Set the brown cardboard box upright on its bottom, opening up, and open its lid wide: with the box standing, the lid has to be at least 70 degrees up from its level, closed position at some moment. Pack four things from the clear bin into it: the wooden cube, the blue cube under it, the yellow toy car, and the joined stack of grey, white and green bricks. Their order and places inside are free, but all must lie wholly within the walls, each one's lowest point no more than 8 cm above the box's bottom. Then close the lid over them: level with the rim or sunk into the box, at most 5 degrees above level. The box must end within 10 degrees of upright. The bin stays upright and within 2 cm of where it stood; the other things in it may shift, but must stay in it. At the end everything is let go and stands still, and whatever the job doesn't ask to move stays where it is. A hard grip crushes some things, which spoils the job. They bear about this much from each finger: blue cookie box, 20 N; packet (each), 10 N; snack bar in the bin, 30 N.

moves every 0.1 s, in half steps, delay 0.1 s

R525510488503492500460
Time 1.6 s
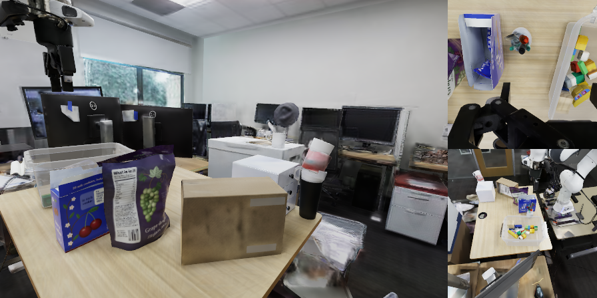C512 R395501397503600500422502562088e345430287

R551520474504486499460
R574528464507480498460
R587532456508476497470
R588530452511474497480
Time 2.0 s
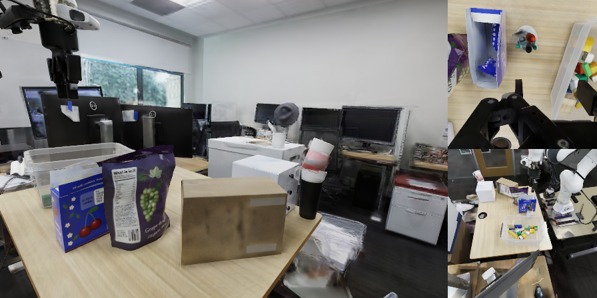C512 R403505394501600502417500556054e346430286

R587528451511474494491
R586526449513474493500
R586526449513474493500
R583526449511474494500
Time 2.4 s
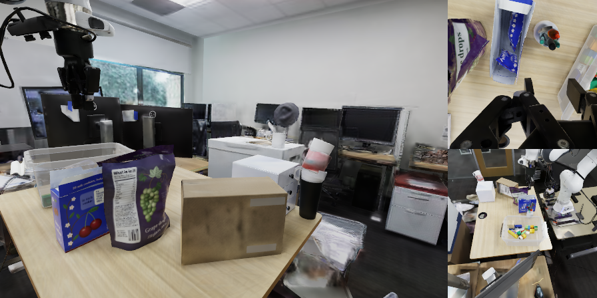C512 R416510388501600507411498545044e348430285

R583528449511474494500
R584528451511472494500
R584528454511472494500
R586528455511474494500
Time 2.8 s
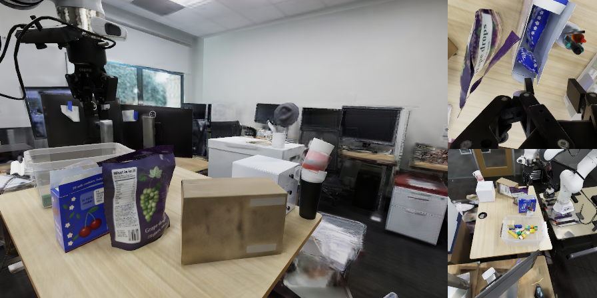C512 R428514381501599512406497533044e350430283

R587530456511474494500
R590532456508474494500
R590534456508474494500
R591534458508474494500
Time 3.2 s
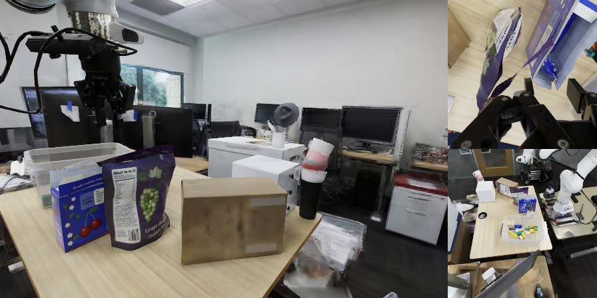C512 R440519375500598518402496521044e353430283

R591534458507474493500
R593530459506474494500
R596528462507472496500
R597524466507472496500
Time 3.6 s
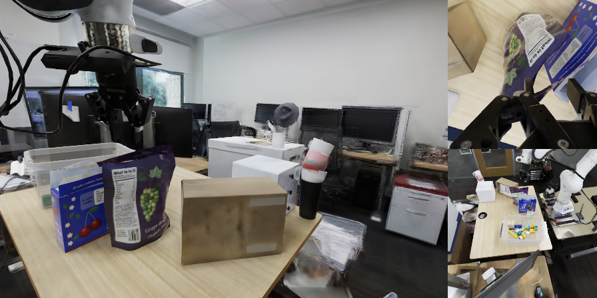C512 R451525367499598522400497508044e359429285

R599524470508474497500
R597524475508474497500
R597524475508474497500
R599526473507476496500
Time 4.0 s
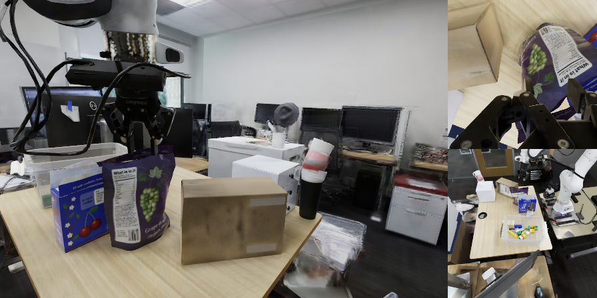C512 R463529360496596526400497495044e366427290

R603526472507478496500
R600526472506480494500
R601528470504482496500
R601528470501484496500
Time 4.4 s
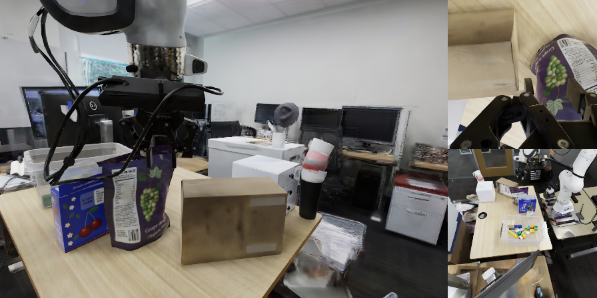C512 R475534355494595531401499485044e374427298

R594526472499488496500
R573518479497490497500
R562514485496492499500
R554510488497494500500
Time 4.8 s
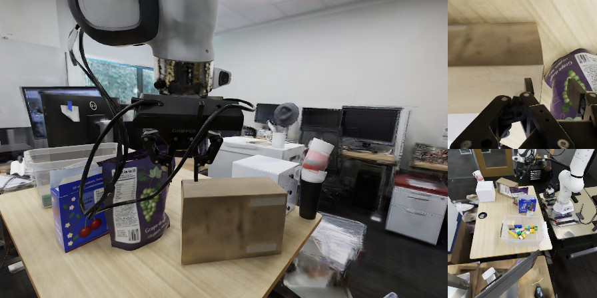C512 R485539351494595531402500481044e381427310

R548506488
R544504487
R538502487
R535500487
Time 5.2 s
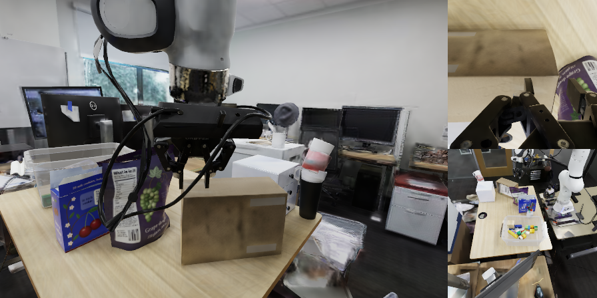C512 R490541349494595530402500480044e385429319

R532500487
R531498488
R530498490
R525498491
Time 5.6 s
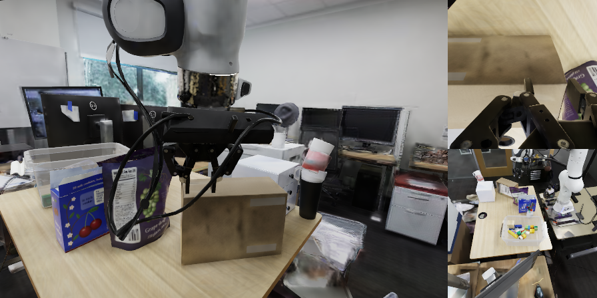C512 R493542347494595530402500480044e388430323

R521496495
R516494498
R513490501
R511490503
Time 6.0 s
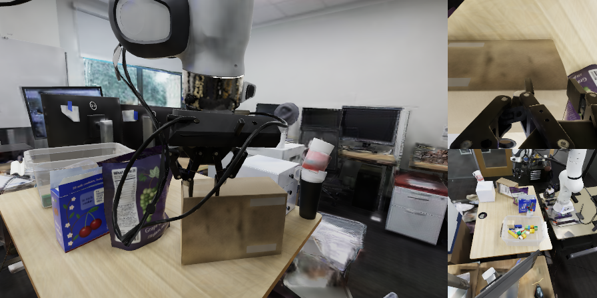C512 R494543347494596529402500480044e389431325

R511488503
R510488501
R509490503
R506494503
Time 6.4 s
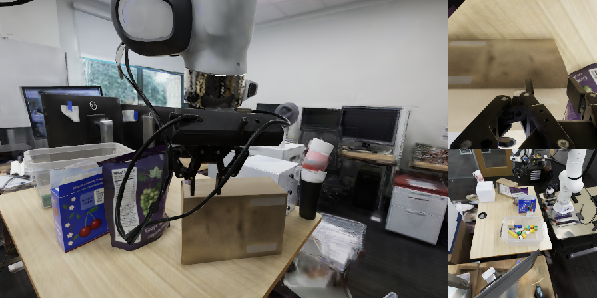C512 R495542347494595530402500480044e389431326

hold
hold
hold
hold
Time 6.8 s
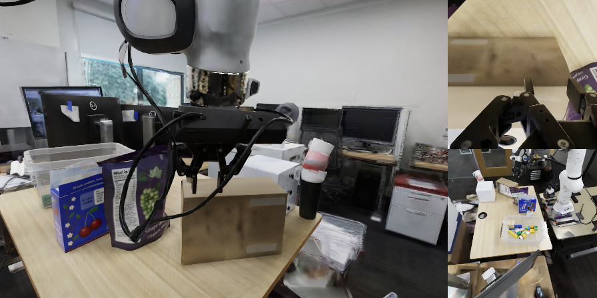C512 R496541347494595530402500479044e390431326

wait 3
R499530499
R500560500
R500576497
R501596493496498499500
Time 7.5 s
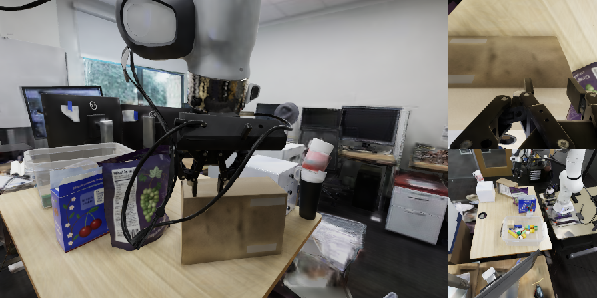C512 R495546348493594532402499479044e392433329

R503604491494498497500
R503596491496498496500
R500588506
R496578521
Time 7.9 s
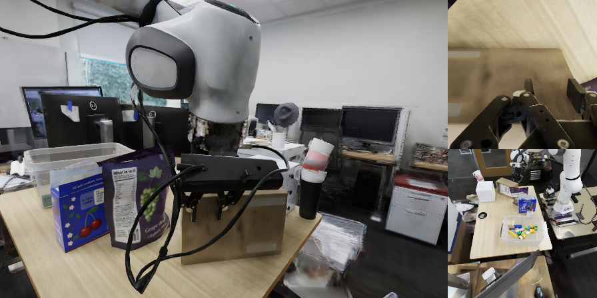C512 R495560348491595531403499477044e397437335

R485552538496516496500
R475530551496530496500
R468510558497542497500
R463498567499548496500
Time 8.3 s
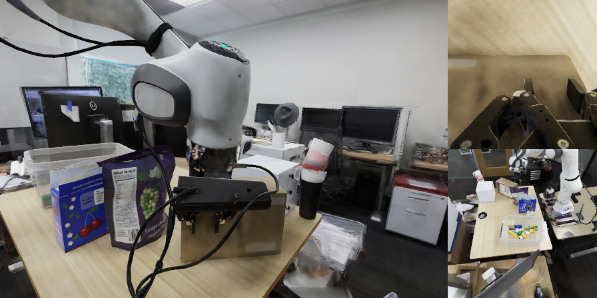C512 R494567355495595530401499487044e398439340

R460492570500548497500
R458488566503548497500
R462474542503540497500
R468462519503532497500
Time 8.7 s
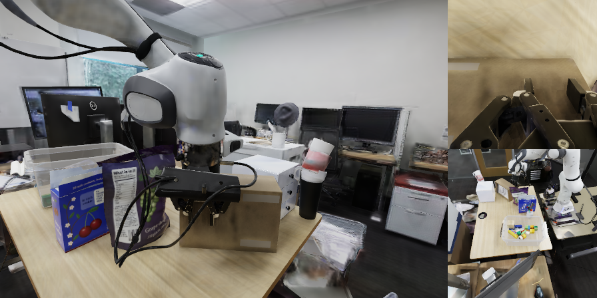C512 R491568365502596529400499507044e393437340

R472426492500520497500
R473392473496510499500
R473358468493504499500
R469340475493500502500
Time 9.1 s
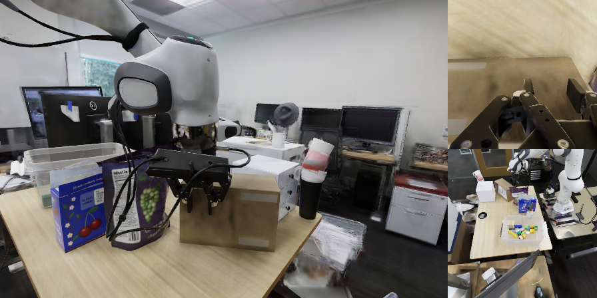C512 R492556362505597523401502513044e388433333

R463352512487500504500
R465368544479500507500
R477416575472502506500
R489460592465502505500
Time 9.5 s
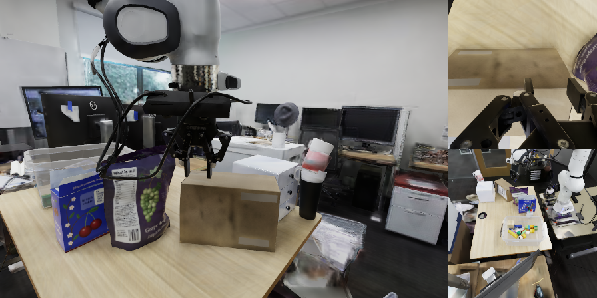C512 R489535365502599515401500511044e383428321

R497496598460502503500
R508516595455504501500
R517520589452504501500
R522518586450504499500
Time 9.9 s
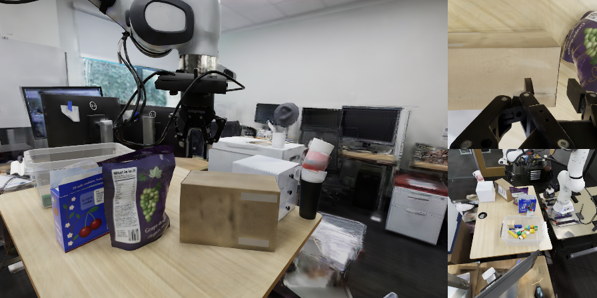C512 R486534381498600500401498511044e384432332

R520516586450504499500
R514516583452504498500
R512514576456504496500
R513510552466504495500
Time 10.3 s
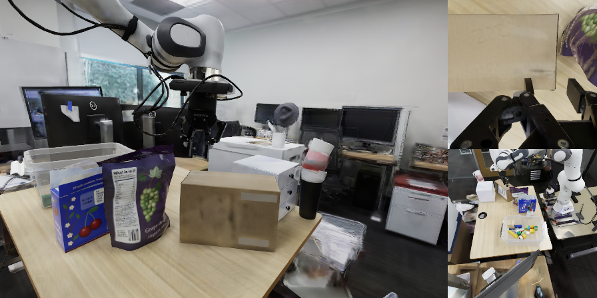C512 R485538394494598480401496511044e387440350

R510508538472504495500
R506506525474504495500
R500502523477504495500
R502500521482504493500
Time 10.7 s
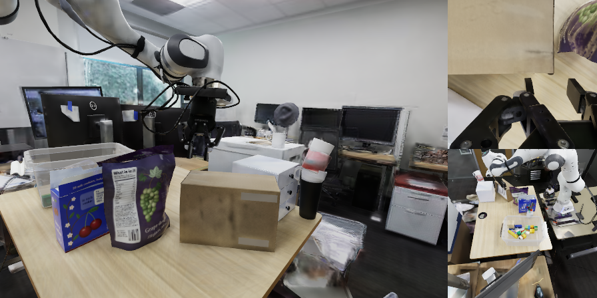C512 R484541399493595469401496511044e389448359

R502498518483504492500
R503496514484504493500
R504496513484502493500
R504496513484502493500
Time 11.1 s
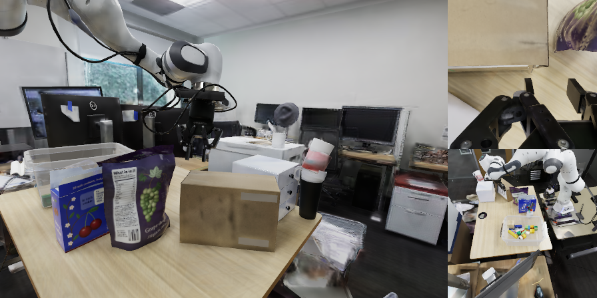C512 R482543402493593464401496511044e390451363

R504496513486504492500
R506494511489504492500
R509492506491504492500
R510488501491504492500
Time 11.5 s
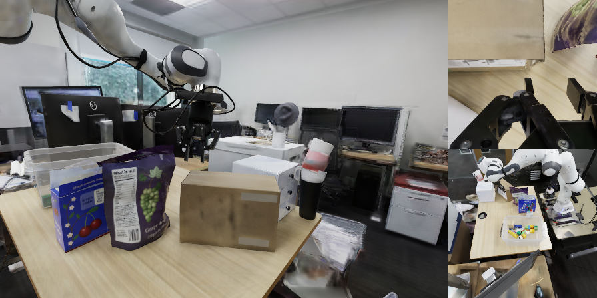C512 R481544404493591460401496511044e390454365

R510486498494504492500
R510486498494504492500
R510486498494504492500
R507488501496502493500
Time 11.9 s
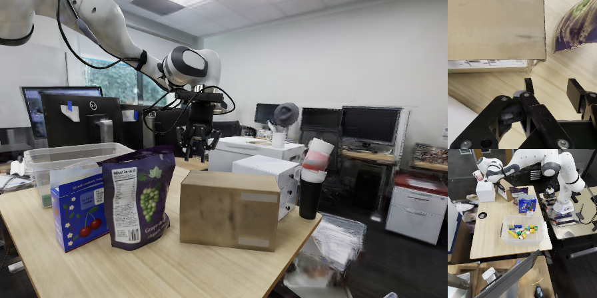C512 R482543404494591459401499512044e391454366

R503492503
hold
hold
hold
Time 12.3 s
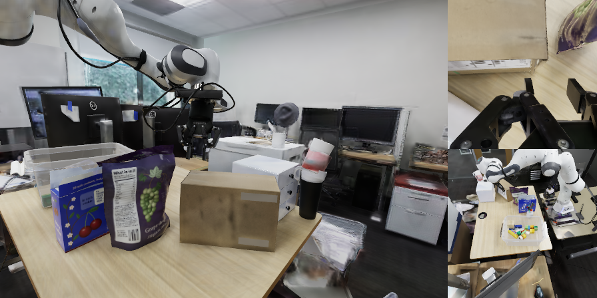C512 R483542404496590458401501512044e391455366

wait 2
R497528489493498502500
R494556477487496502500
R493578470483496503500
R492588468480496503500
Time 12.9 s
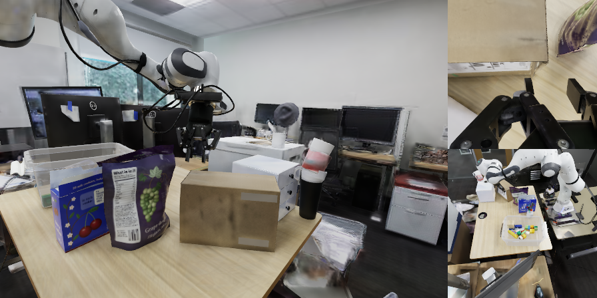C512 R482547402495588453401500511044e391457367

R497572475486496500500
R500560475490496499500
R503546477493498499500
R501538476
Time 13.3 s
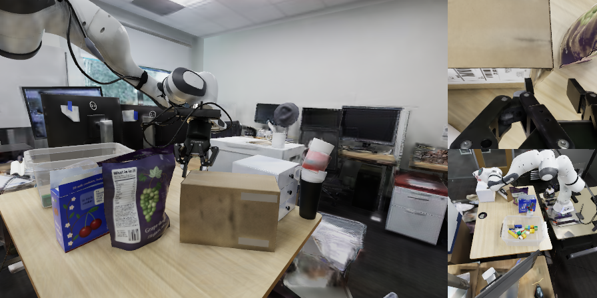C512 R481556398494584446400499510044e392461370

R501528482499498499500
R503526483
R501524484500498497500
R501524484
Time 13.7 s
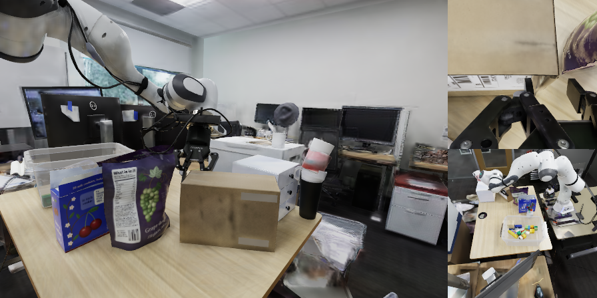C512 R481559396494582444400499510044e392462371

R501526484499498499500
R501526484
R501526484
R503522489
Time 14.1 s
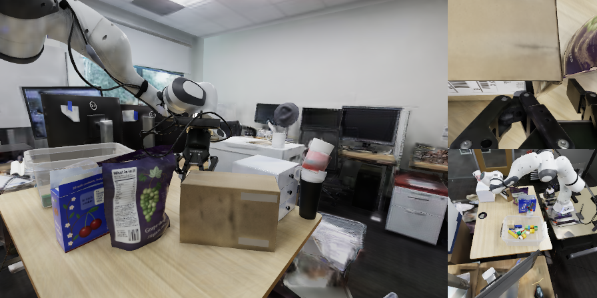C512 R481562394494581442400499510044e392462372

R503516491
R503512494
R503510497
R503508497
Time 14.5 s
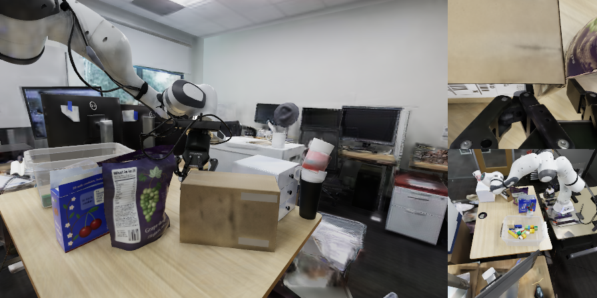C512 R481563393494581442400500509044e392463372

R500506497
R497502497
R496500499
R494496500
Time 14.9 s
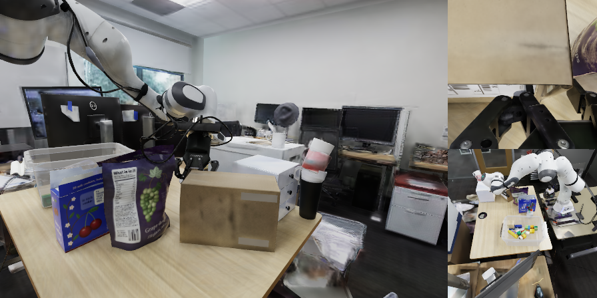C512 R482564393495582443400500509044e392463372

R494494500
R494494500
R494494500
R497496500
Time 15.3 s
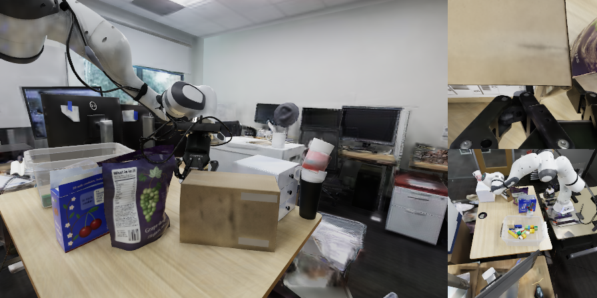C512 R481564393495582443400500509044e392462371

hold
hold
hold
hold
R500502500499500499460
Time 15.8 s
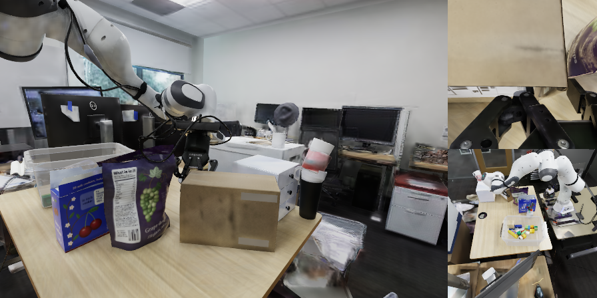C512 R481564393495582443400500509044e392462371

R501500501499500499460
R501500501499500499460
R503500500499500499470
R503500500499502499480
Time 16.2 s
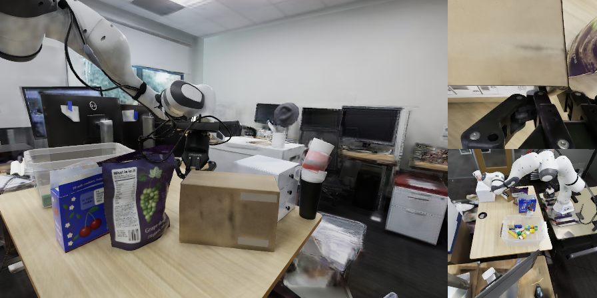C512 R481564393495582443400500509010e391462371

R501502499500502500491
R501500499500500500493
R501500499499500501493
R501500499499500501493
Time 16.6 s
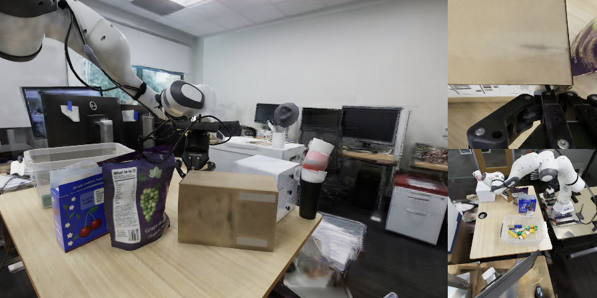C512 R481564393495582443400501509007e392462371

R501500499
R501500499
R501500499
R501500499
R509484511503512500493
R516468524507524498493
R527462541511538497493
R536462555517548497493
R542474560517552497493
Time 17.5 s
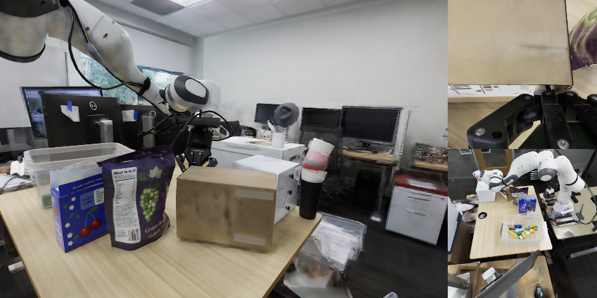C512 R482559396488584448403501524007e395463370

R543484564515552496493
R543494567515552493493
R541496573515550493493
R534496580517550491493
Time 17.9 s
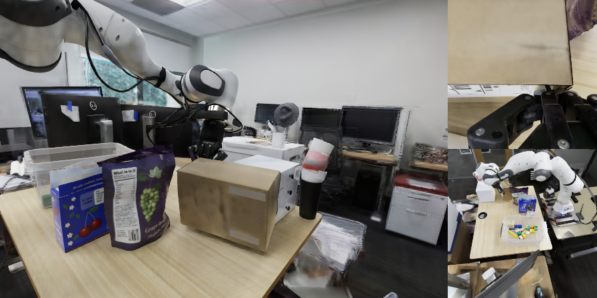C512 R488556403478589460413501549007e403468369

R528492589515550490493
R507490596515540490493
R486490601513532490493
R476494591510522493493
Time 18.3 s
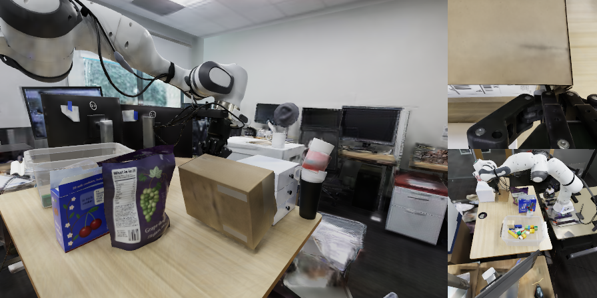C512 R490555414476593472426501568007e408472368

R460496587507514493493
R450498583506508494493
R449500578504506496493
R442498580506506497493
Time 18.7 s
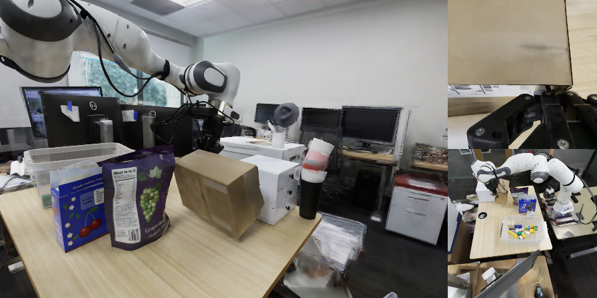C512 R483554425476594475430502571007e405472370

R439496580506506497493
R443494573508506497493
R447492580510510496493
R450488586511516494493
